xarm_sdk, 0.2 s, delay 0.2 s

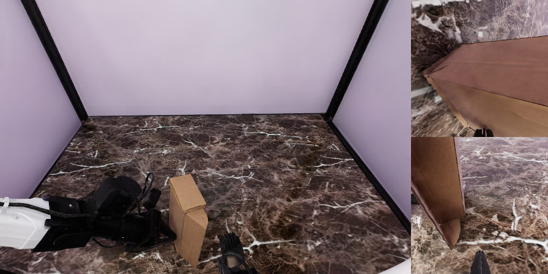R 82 -26 71, 83 30 -47, 27 -95 -12, 0. L 151 92 54, 13 -71 -69, 0 -70 72, 0. Camera -87 1 580, 76 0 -65, 0 -100 -1
right.set_servo_cartesian([82.3, -26.3, 71.2, -165.3, -60.9, 3.0])
right.set_gripper_position(0)
left.set_servo_cartesian([150.5, 92.4, 54.3, 134.0, -5.4, 5.5])
left.set_gripper_position(0)

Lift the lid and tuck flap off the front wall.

right.set_servo_cartesian([85.9, -22.9, 92.8, -163.2, -60.0, 1.1])
left.set_servo_cartesian([154.5, 88.1, 58.3, 132.6, -6.2, 5.6])
